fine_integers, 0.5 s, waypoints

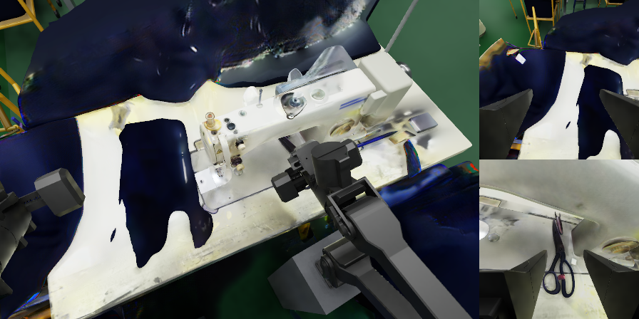R 236 -281 131, 75 -28 -60, -10 -94 32, 47. L 348 231 280, 76 0 -65, 0 -100 0, 86. Camera 45 -3 718, 40 -21 -89, -47 -88 0
23648,-28131,13098,25455,666,11838,4696,34755,23069,27982,28539,1,13085,8600

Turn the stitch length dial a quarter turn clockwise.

22971,-40459,11569,20134,4096,9096,4730,34750,23046,27977,28535,-10,13088,8600
